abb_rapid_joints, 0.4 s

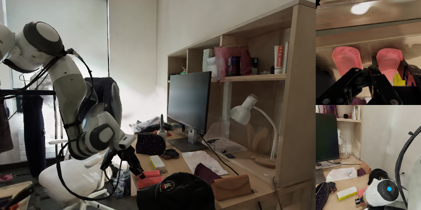R joints 61 49 -38 -135 4 195 58, 563 127 16, 49 -21 -84, 39 92 0, 35. Camera 243 -501 432, 54 83 -12, 84 -54 1
MoveAbsJ [60.6,49.1,-38.0,-134.6,3.7,195.0,58.2], vmax, fine, tool0;
g_MoveTo 35.3;

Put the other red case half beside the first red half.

MoveAbsJ [60.8,48.7,-38.1,-135.1,3.7,194.9,58.0], vmax, fine, tool0;
g_MoveTo 0.0;
